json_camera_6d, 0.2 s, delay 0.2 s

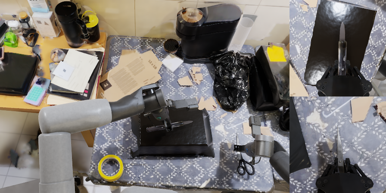R 426 239 1191, 3 24 97, 99 16 -7, 20. L 105 120 1117, 29 40 87, 21 86 -47, 20. Camera 1200, 2 -48 -87
{"right": {"position": [0.426, 0.239, 1.191], "rotation": [0.167, -0.959, 0.230, 0.985, 0.156, -0.067], "gripper": 0.020}, "left": {"position": [0.105, 0.120, 1.117], "rotation": [0.934, -0.318, -0.164, 0.210, 0.858, -0.468], "gripper": 0.020}}

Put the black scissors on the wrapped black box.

{"right": {"position": [0.425, 0.234, 1.182], "rotation": [0.158, -0.963, 0.220, 0.987, 0.147, -0.064], "gripper": 0.000}, "left": {"position": [0.047, 0.118, 1.114], "rotation": [0.883, -0.461, -0.086, 0.381, 0.812, -0.442], "gripper": 0.000}}
